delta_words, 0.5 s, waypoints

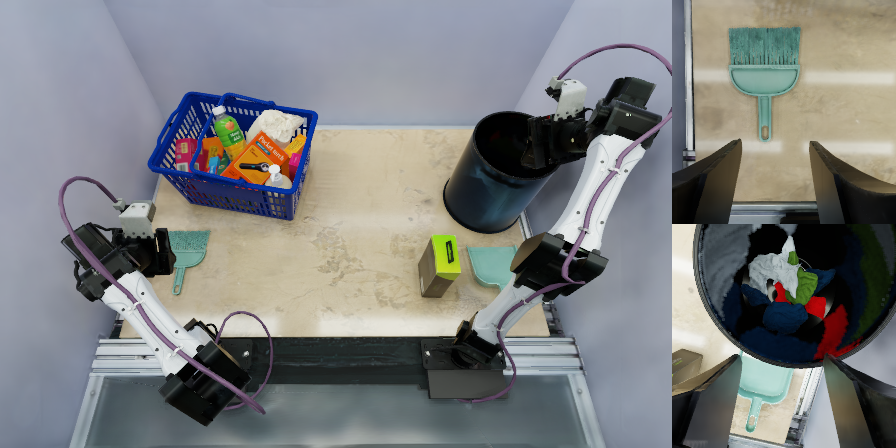R 455 651 536, -16 76 63, 96 -3 28, 69. L -398 786 348, -1 71 71, 100 0 1, 55. Camera 978, 1 88 48, 100 -1 0

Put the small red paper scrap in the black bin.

R left 6 up 8 near 15 tipaway 0 open 1 L right 0 tipaway 0 close 1
